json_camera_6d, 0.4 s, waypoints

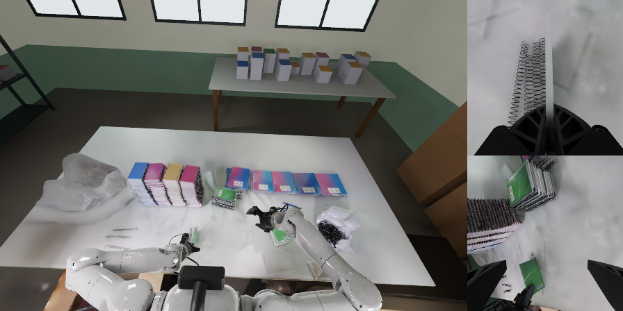R 99 345 1031, -62 20 76, 57 78 26, 88. L -238 508 1089, 11 25 96, 99 2 -12, 6. Camera 1206, 3 -69 -72
{"right": {"position": [0.099, 0.345, 1.031], "rotation": [0.534, -0.598, 0.598, 0.575, 0.775, 0.262], "gripper": 0.088}, "left": {"position": [-0.238, 0.508, 1.089], "rotation": [0.051, -0.969, 0.242, 0.993, 0.023, -0.118], "gripper": 0.006}}

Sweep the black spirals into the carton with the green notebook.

{"right": {"position": [0.099, 0.346, 1.031], "rotation": [0.535, -0.597, 0.598, 0.574, 0.776, 0.262], "gripper": 0.090}, "left": {"position": [-0.314, 0.501, 1.092], "rotation": [0.062, -0.969, 0.240, 0.995, 0.040, -0.094], "gripper": 0.003}}
